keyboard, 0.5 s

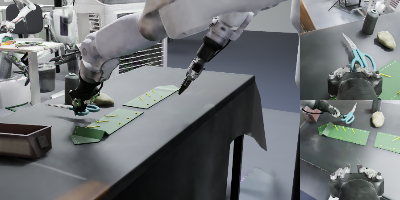R 99 334 1228, -53 85 -4, 8 10 99, 21. L -230 397 1196, -34 78 53, 79 -7 61, 12. Camera 433, 0 28 96, 100 0 0

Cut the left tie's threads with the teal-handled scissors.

R> a1 L> a15 f21 w4 z13
